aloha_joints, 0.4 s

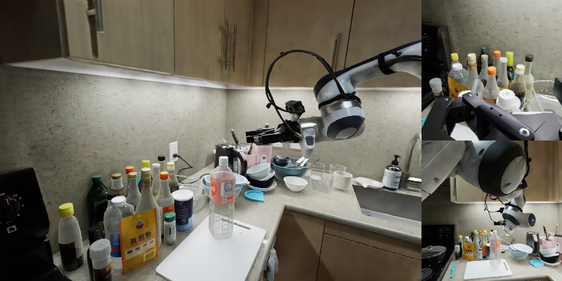R joints -55 45 52 -94 71 136 57, 795 -28 388, 64 75 -17, 76 -65 0, 88. Camera 284 439 520, 82 -53 -21, -53 -85 3
[-0.963, 0.781, 0.899, -1.637, 1.233, 2.377, 1.000, 1.00]

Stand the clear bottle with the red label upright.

[-0.958, 0.765, 0.887, -1.646, 1.252, 2.372, 0.997, 1.00]
